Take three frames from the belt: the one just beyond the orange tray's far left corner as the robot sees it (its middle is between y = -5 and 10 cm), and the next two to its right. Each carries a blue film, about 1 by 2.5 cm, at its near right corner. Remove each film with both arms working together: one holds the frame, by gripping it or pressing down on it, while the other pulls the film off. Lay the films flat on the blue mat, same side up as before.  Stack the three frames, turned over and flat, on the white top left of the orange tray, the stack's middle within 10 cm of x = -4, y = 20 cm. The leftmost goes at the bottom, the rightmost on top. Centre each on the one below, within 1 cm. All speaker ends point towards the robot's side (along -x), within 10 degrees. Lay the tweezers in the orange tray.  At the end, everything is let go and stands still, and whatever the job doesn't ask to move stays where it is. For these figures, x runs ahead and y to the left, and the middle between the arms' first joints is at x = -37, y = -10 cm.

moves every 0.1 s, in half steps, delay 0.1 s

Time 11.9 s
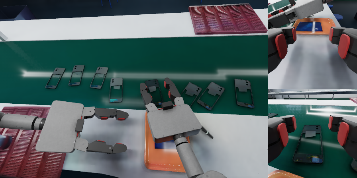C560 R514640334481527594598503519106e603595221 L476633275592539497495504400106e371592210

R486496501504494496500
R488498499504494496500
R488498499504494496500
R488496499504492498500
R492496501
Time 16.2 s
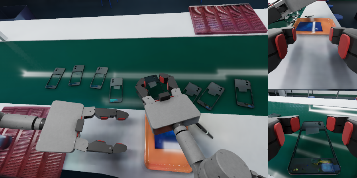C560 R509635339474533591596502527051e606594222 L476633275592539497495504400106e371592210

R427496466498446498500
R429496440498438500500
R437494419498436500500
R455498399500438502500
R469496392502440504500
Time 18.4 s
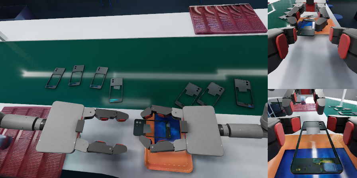C560 R496640279402520509510501600050e647571241 L477633274592539496495504400106e371592210

R500506498500498502540
R500500498500500500540
R500500498500500500540
R500500502500500500525
R500500500500500500516
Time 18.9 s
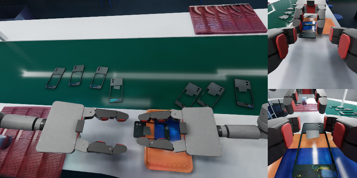C560 R495640278402519509509500600106e646573240 L477633274592539496495504400106e371592210

hold
R500490500
R500480500
R524462500
R548448498
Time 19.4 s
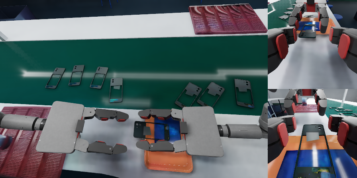C560 R496637278402518508508500600106e648571240 L477633274592539496495504400106e371592210

R556450499
R552460502
R530480501
R508494501
hold
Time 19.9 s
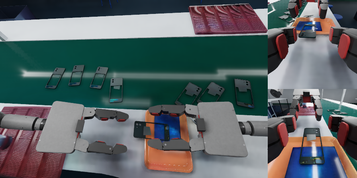C560 R507628278402519509509500600106e659562240 L477633274592539496495504400106e371592210

hold
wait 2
R504498498488504499500 L507514511498504500500
R508494495476508500500 L516528523498506500500
R514488495454514500500 L527536530500506500500
R517486493434518500500 L535540529500506500500
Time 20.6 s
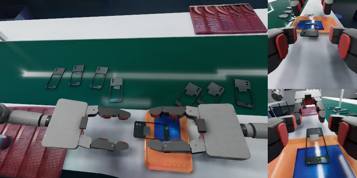C560 R507627276402520510513514598106e660559240 L479637278592539494492503400106e373593215

R519482492426522498500 L542532517
R519484492425522496500 L547524504
R520484494430520498500 L540518499500502498495
R519484492432520500500 L532514497500502500495
R519484490430520498500 L518508498500500500489
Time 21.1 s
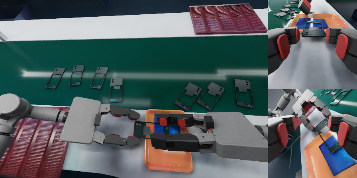C560 R512623274405529511529570565106e663543242 L489644280592539491489503401098e380596222

R519484490426522498500 L506502501500500500489
R517486493426522498500 L500500500500500500489
R517490491428520498500 L500502498500500500489
R511490491448514498500 L500500500500500500489
R508494495466510499500 L500500500500500500489
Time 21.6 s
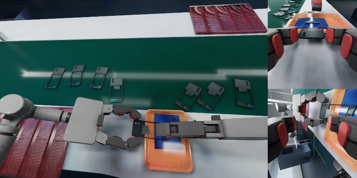C560 R517620271407537507537593504106e659527245 L490645280592539491489503401067e381596222

R504496498484504499500 L500500500500500500489
L500500500500500500489
L500500500500500500489
L500500500500500500495
L500500500500500500495
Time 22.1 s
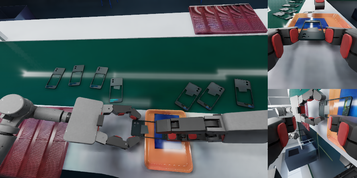C560 R518619271408538505537592492106e658524245 L490645280592539491489503401057e381596222

L500500500500500500495
R500510500 L500500500500500500505
R500518500
R500526498 L500498500
R500530500 L500496498
R500526500 L502496496
R500522498 L503498494
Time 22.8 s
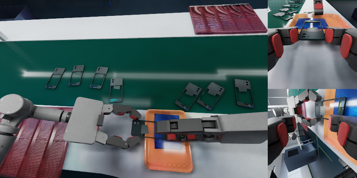C560 R518625271408538506538592492106e657527246 L491644280592539491489504401057e381596222

R500512498 L502500496
hold
hold
hold
R497504506
R493506513
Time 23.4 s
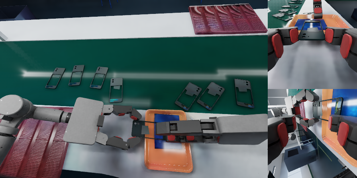C560 R518628271408538506538592492106e657530246 L491644279592539491489504401057e381597221

R493508515
R495510512
R497510512
R499506512
R501502512
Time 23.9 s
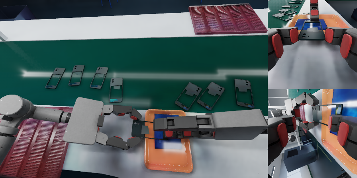C560 R516629276408538506537592492106e654532248 L491644279592539491489504401057e381597221

R501500512
R501500514
R501500514
R501500514
R501502514
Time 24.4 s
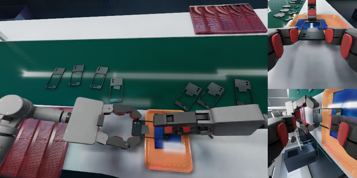C560 R517629279408538506537592493106e652532248 L491644280592539492489504401057e381597221

R501500514
R501496512
R503496510
R503498512
R503492510
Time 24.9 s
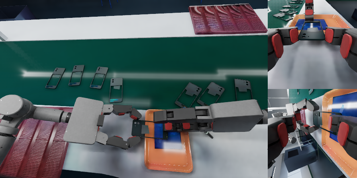C560 R517629282408538506537592492106e651531249 L491644280592539492489504401057e381597221

R502486506
R502482502
R502482500
R502490500
hold
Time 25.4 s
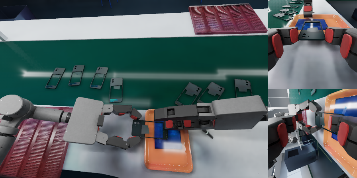C560 R518625283408538505537592493106e651528249 L491644280592539492489504401057e381597221

hold
hold
R508490499 L500500496
R516482499 L499500492
R529472506504502500500 L497496488
R535464509506502498500 L493492485
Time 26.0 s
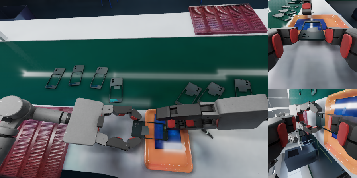C560 R520622283408538506537592493106e653526248 L491643279592539491489504401057e380597220

R524488544521506490500 L485476483498498500500
R510512575537510485500 L477460486
R499530602550512480500 L471452488487494511500
R492538619556514475500 L467452487478488522500
R494540619554514475500 L465456485467482533500
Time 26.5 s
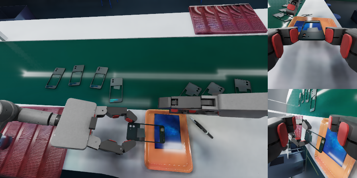C560 R523624300414544525549585517106e657525245 L486635274590543492493496400057e374592218

R499538610552514478500 L465458485459478540500
R503536610554514477500 L463456487457478542500
R508534614556516475500 L463456489457476542500
R511530607558518473500 L461456487456476544500
R510530599558516473500 L461452487454474546500
